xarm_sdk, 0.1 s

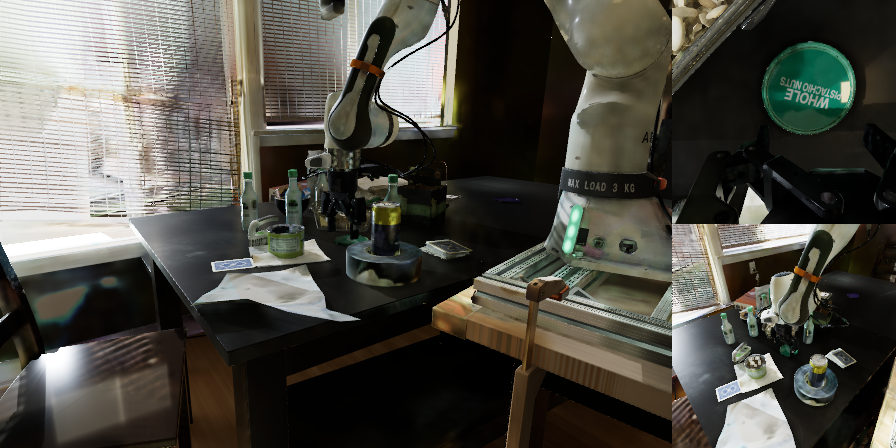R 531 62 23, -1 2 -100, -99 11 1, 88. Camera -184 778 309, 70 -67 -24, -70 -72 0
arm.set_servo_cartesian([531.3, 62.4, 23.1, 179.4, 0.8, -96.4])
arm.set_gripper_position(845)

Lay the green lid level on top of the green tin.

arm.set_servo_cartesian([534.6, 63.9, 18.1, 179.9, 0.0, -97.0])
arm.set_gripper_position(850)
